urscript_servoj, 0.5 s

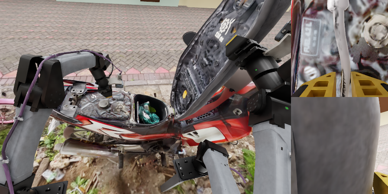R joints -36 28 47 -5 -24 18, 216 -385 447, 95 -20 22, -15 -96 -21, 74. L joints -26 140 122 -67 15 60, 428 54 53, -2 -27 -96, -100 -5 4, 13. Camera -84 4 561, 67 -22 -71, -20 -97 11
servoj([-0.6340, 0.4928, 0.8218, -0.0835, -0.4117, 0.3209]) # right
rq_move(53) # right
servoj([-0.4573, 2.4377, 2.1319, -1.1613, 0.2568, 1.0428]) # left
rq_move(220) # left

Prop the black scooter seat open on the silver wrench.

servoj([0.2270, 0.4877, 0.8456, -0.1167, 0.3613, -0.0546]) # right
rq_move(58) # right
servoj([-0.4282, 2.2805, 2.0268, -1.0674, 0.6496, 1.0169]) # left
rq_move(255) # left
